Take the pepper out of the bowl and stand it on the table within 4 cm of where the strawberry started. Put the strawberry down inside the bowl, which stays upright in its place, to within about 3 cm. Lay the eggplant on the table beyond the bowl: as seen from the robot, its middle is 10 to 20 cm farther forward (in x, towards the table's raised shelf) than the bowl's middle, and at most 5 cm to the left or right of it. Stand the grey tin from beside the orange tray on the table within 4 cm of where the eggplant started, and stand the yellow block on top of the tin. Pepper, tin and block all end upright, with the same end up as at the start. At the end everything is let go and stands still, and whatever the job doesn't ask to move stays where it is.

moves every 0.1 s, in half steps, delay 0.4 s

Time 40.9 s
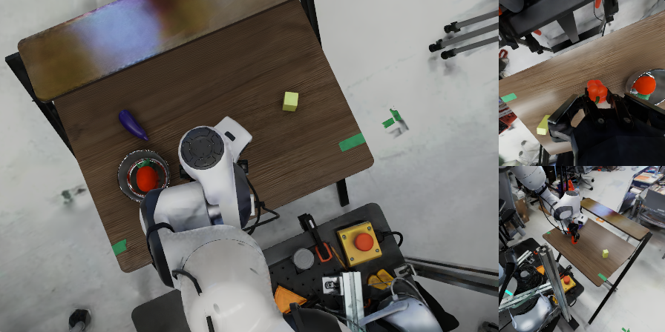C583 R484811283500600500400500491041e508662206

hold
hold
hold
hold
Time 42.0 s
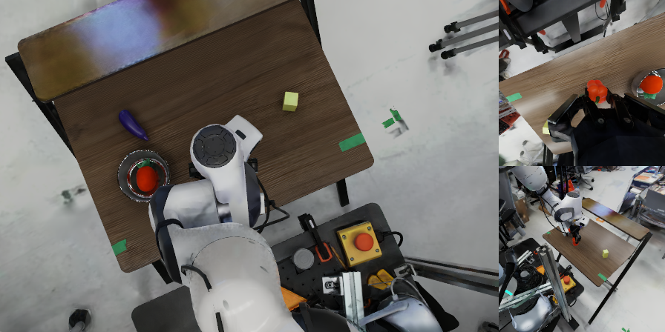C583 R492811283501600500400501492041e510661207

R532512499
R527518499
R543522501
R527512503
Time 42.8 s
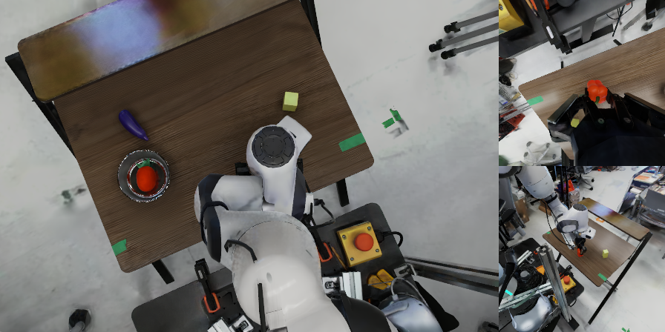C583 R513815284501600500400501492041e517662212

R503512501
R503512501
R504516501
R503514501
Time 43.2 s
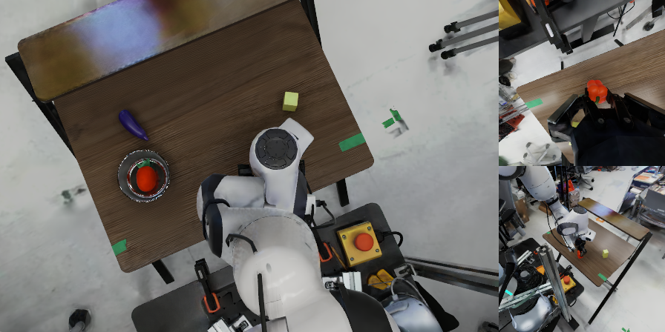C583 R514819283501600500400501492041e517663214

R501508502
hold
hold
hold
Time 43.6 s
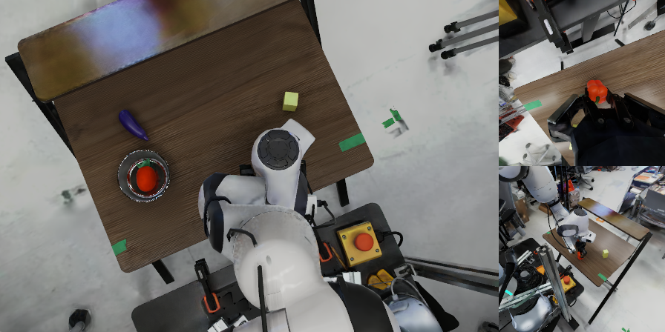C583 R515822283500600500400500492041e517665216

R500500500500500500527
R500500500500500500527
R500500500500500500527
R500500500500500500521
R500454500500500500512
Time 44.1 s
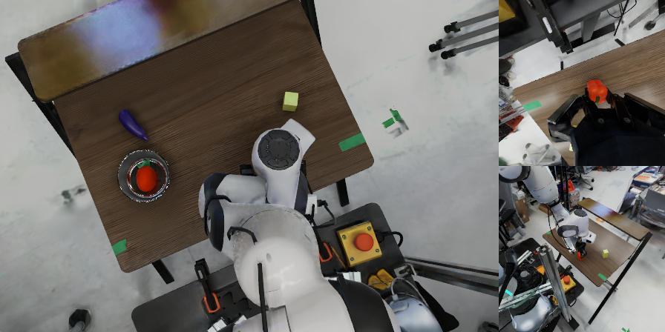C583 R515822284500600500400500492041e517665216

R499410498
R506386476
R514404457
R522444445
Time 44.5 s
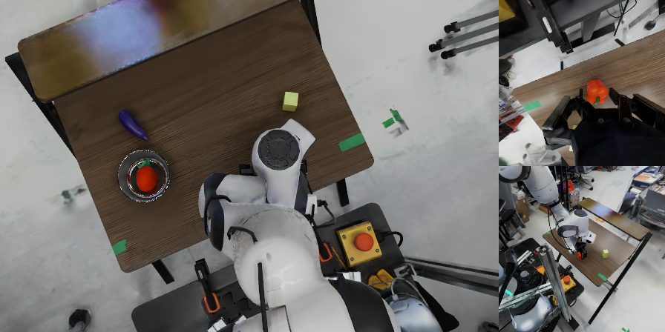C583 R515822284500600500400500492064e517666216

R520460444
R520472439
R524476438
R523484436
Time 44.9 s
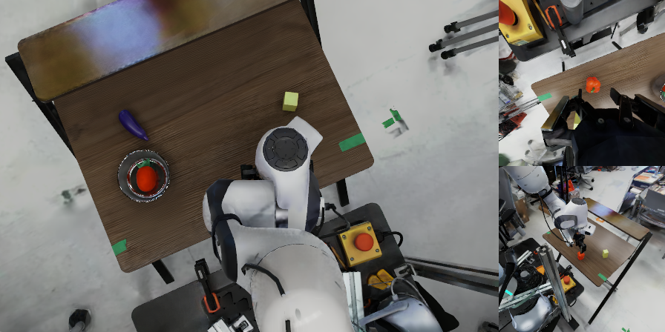C583 R516803280500600500400500491068e523653202

R520486433
R520492433
R523492434
R523496434
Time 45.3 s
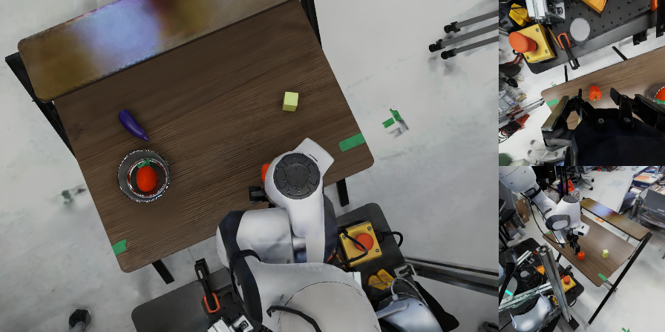C583 R520797268500600500400500491068e531647192

R523496436
R513498459
R511500466
R511504466
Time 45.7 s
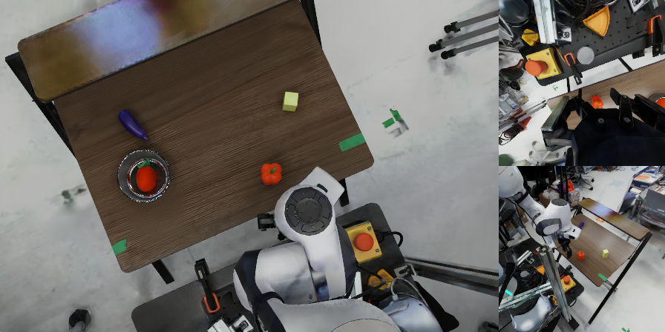C583 R525796256500600500400500491068e540644183

R512504457
R507500472
R506504481
R505508483
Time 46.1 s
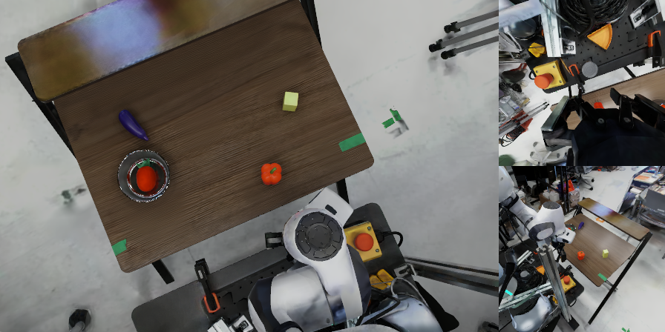C583 R528796247500600500400500491068e546642176

R506512481
R503510484
R503508484
R503508484
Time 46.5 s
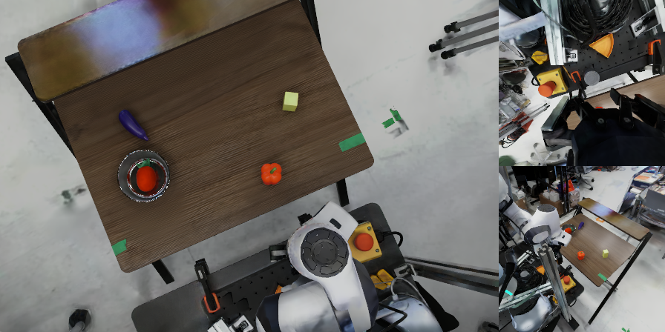C583 R530796242500600500400500491068e548642173

R505508483
R502506489
R502504493
hold
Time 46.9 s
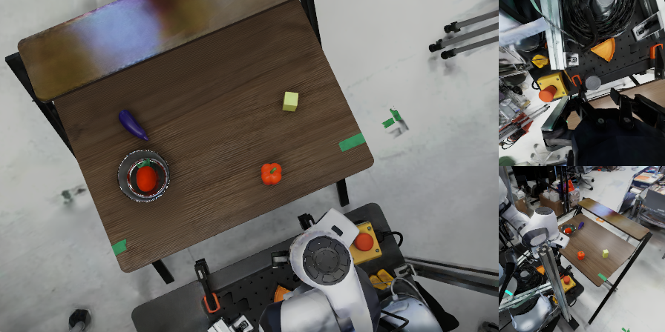C583 R530798240500600500400500491068e548642173

hold
hold
R499522496
R501538496498500501500
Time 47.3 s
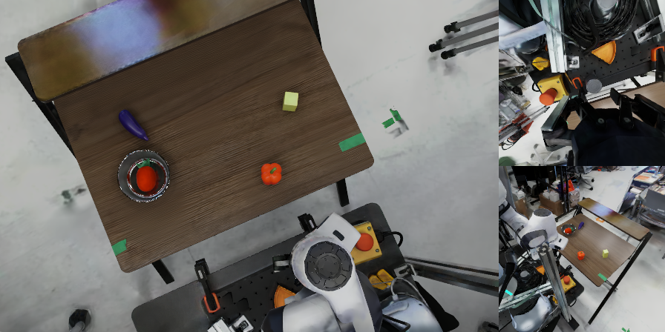C583 R531799238500600500400500491068e548642174

R499544498
R499522503
R498512501
R501514497
R499520498498500501500
R498520501
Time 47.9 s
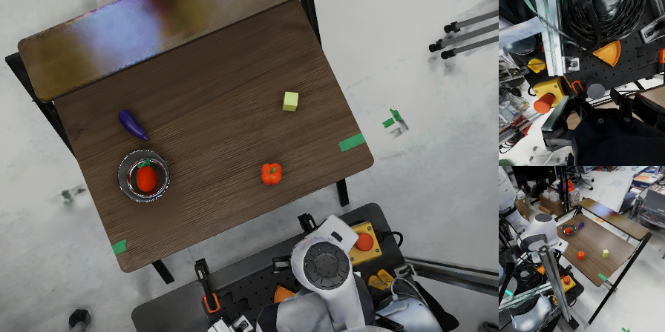C583 R531806237500600499400500491068e542644182

R497514503
R498514501
R500514500
R500512500
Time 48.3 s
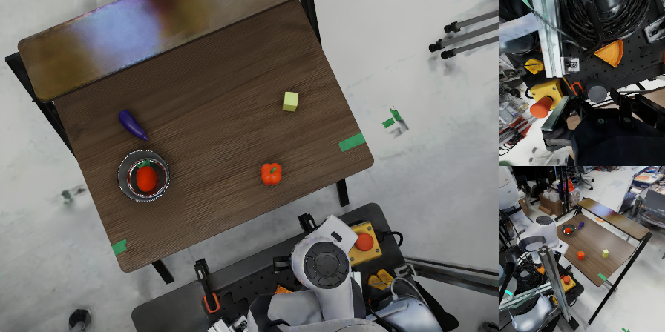C583 R531809237500600499400500492068e537645187

R501504502
hold
hold
hold
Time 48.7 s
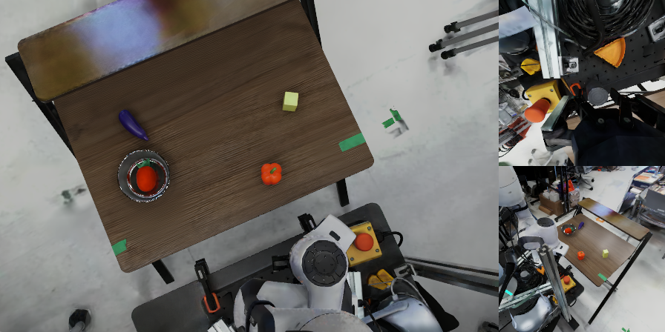C583 R531812237500600499400500492068e532646191

hold
hold
hold
hold
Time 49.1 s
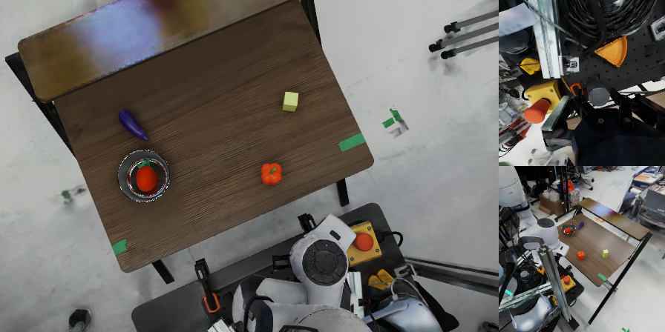C583 R531812237500600499400500491068e532647192

hold
R499500498499500498460
R500500500499500498460
R498500501500500500460
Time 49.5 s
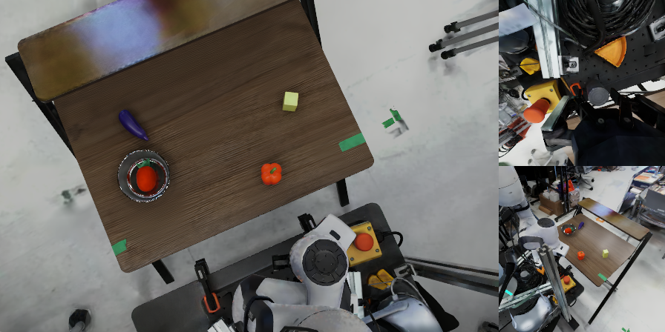C583 R531812237500600499400500492068e532647191

R501500502500500500460
R501500502500500500460
R498500501500500500460
R500474500500500500460
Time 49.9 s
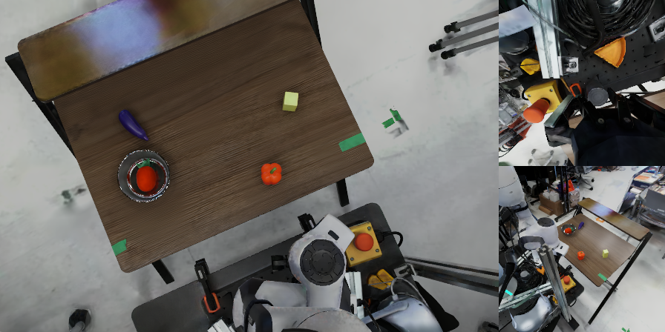C583 R531812237501600498400500491056e532647191

R500450500500500500460
R500428494e622472396
R503420490e626478379
R509442495e585490411
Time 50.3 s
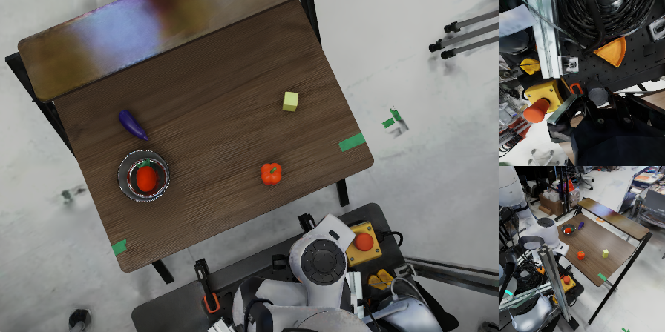C583 R531812237500600498400500492043e532647191

R509472497e539498456
R501506497
R496508501
hold
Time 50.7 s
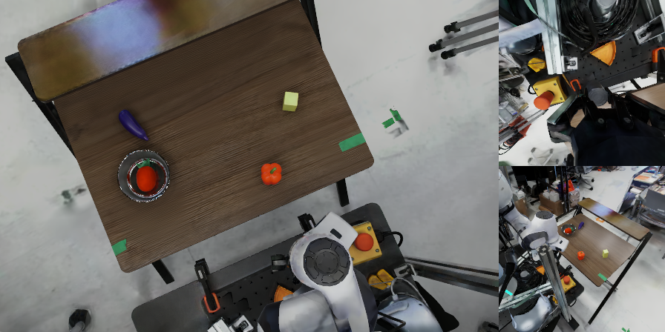C583 R531800237499600498400499491043e547643178

hold
hold
R508496527
R515494552500502500490
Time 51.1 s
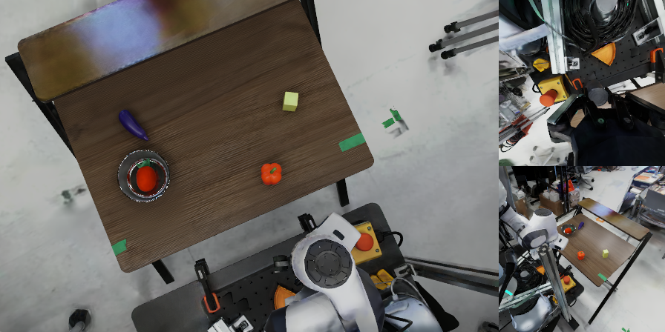C583 R531799237500600498400500491043e551642173

R520496572
R518502568499502498490
R518502566500504500490
R520500567
R518502568498502501490
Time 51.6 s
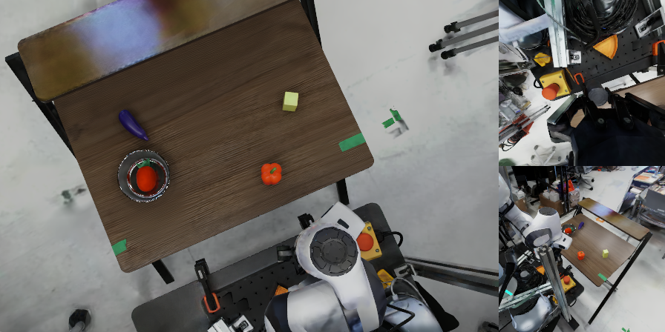C583 R533798244500600499400500493043e550643175

R518502566
R518504568499502498490
R518502568
R520504565500502500490
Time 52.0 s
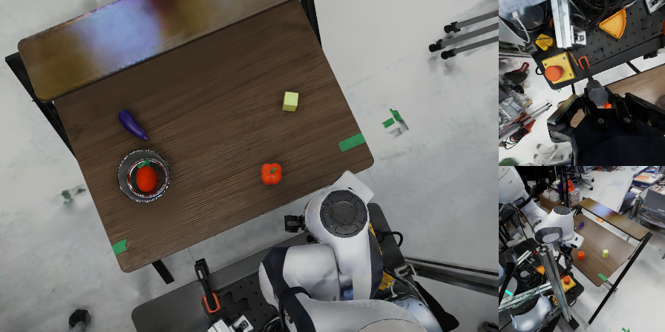C583 R537797257500600499400500495043e542644184

R520506567500504500490
R518506568
R517508568498502501490
R518510566
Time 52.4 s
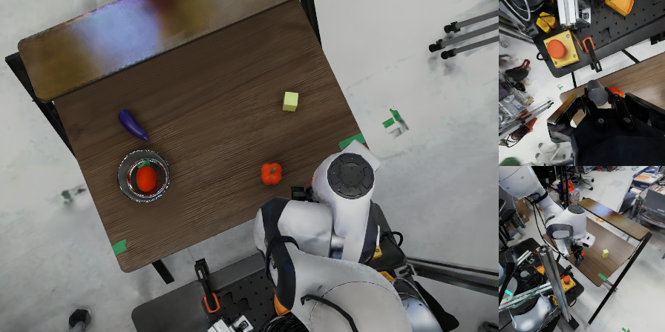C583 R540798271500600499400500497043e532648193

R520510567500502500490
R520512567
R516514567500502500490
R518518566498504501490
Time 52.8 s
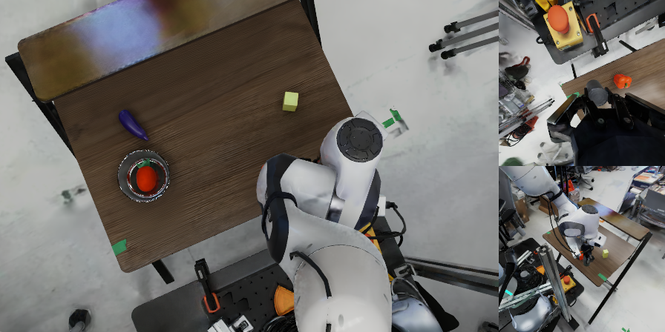C583 R544798284500600498400500499043e527653203

R520518567
R518522566500502500490
R517526564
R516534560500502500490
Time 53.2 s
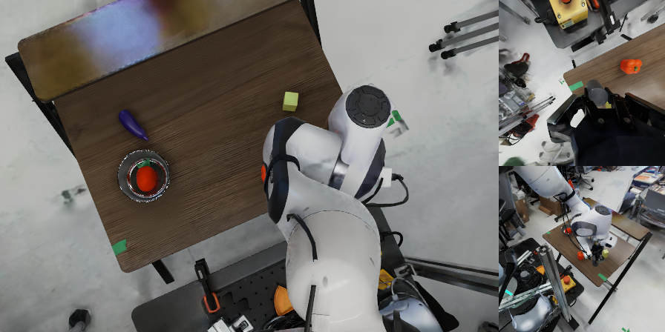C583 R547800297500600498400500501043e524659212

R516538560500504500490
R509526537
R507528525
R505530519
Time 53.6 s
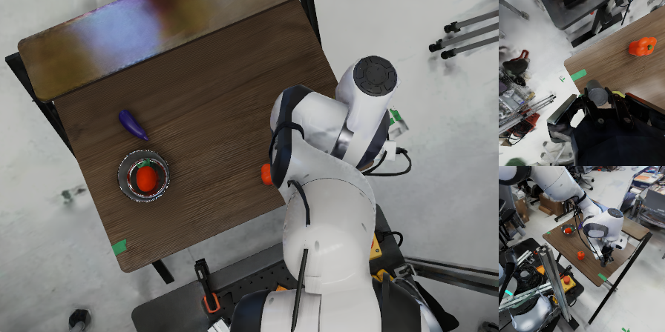C583 R551805310500600498400500503043e524667221

R510538526
R509528520
R502518510
R499516504
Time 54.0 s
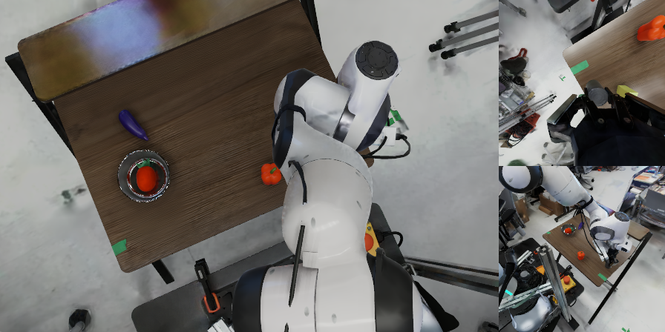C583 R552810317500600498400500504043e524675227

R501524504
R505524507499502498490
R502518506
R501516504
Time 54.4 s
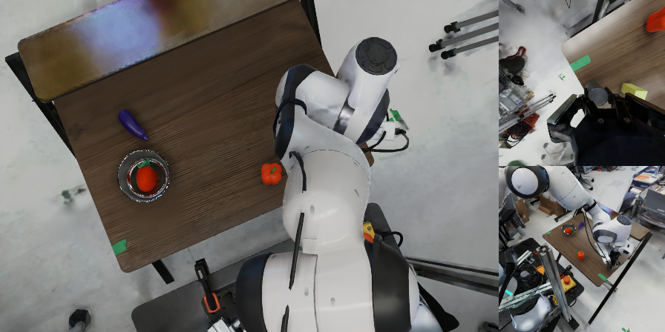C583 R553815319500600498400500504043e525679231

R503516503
R504518505
R504512505
R501506504
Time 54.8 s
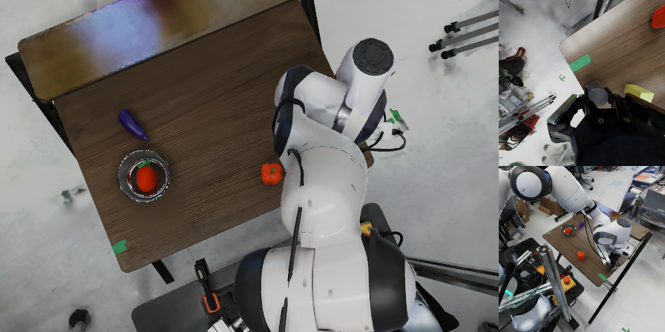C583 R553819320500600498400500505043e525682233

hold
hold
hold
hold
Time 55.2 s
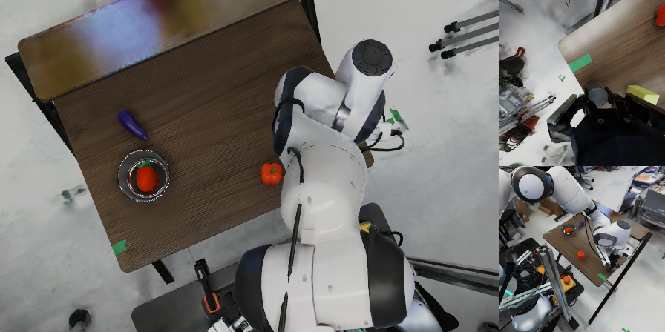C583 R554821320500600497400500505043e525684233

hold
R503502501502500499522
R503500501502500499522
R500500500500500500522
R499500498500500500515
R492460501500500500507
R484418504
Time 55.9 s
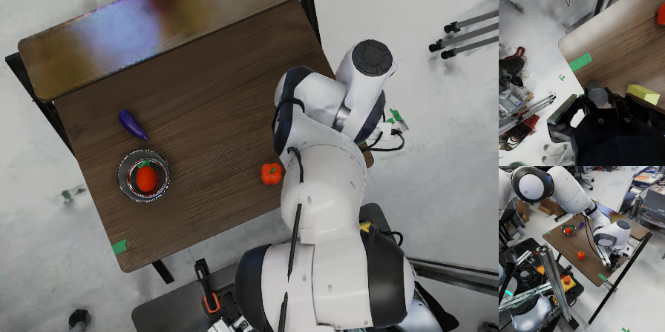C583 R554821320500600498400500505046e525684233

R460418502
R445452501500502500500
R438496506
R438498510
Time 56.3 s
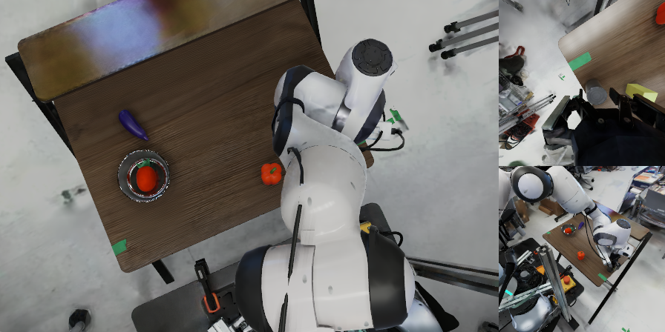C583 R553817321500600499400500505065e524682233

R465492509
R472494506499504498500
R472500506
R458500507
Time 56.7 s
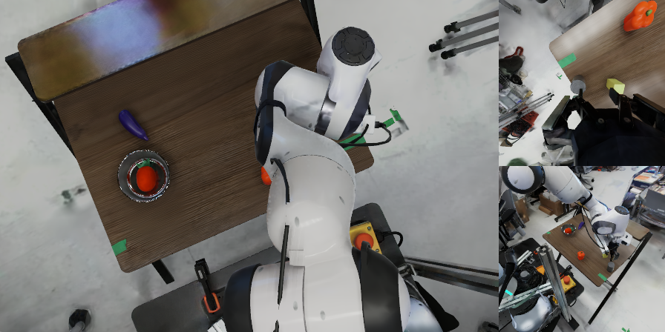C583 R541808322500600499400500506065e521676228

R472500504
R488504502
R491504503
R482508504
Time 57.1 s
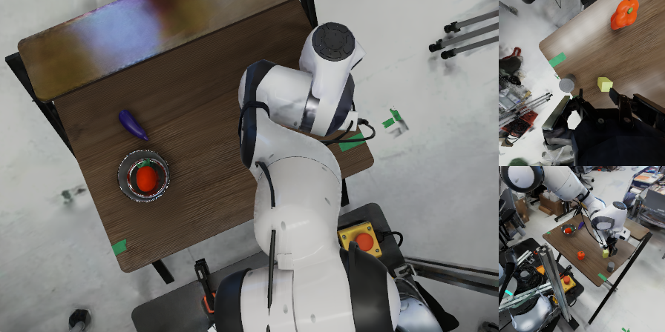C583 R533808324500600499400500507065e519677227

R484506504
R489504504502502499500
R489504504
R486506503
